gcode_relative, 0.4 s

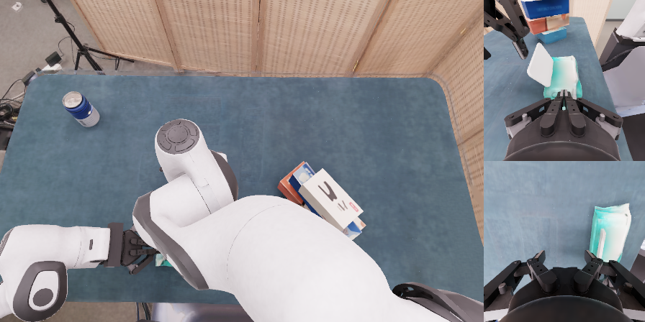R 448 148 96, -3 9 -100, -99 -17 1, 85. L 299 205 51, 14 -74 -66, -98 -18 -1, 1. Camera 262 -13 864, 35 5 -94, 13 -99 0

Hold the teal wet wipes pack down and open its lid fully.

T1 G91 G1 X-0.1 Y-0.2 Z0.2 A0.0 B0.0 C0.0 S85.0
T2 G91 G1 X0.0 Y0.0 Z0.0 A0.0 B0.0 C0.0 S0.4
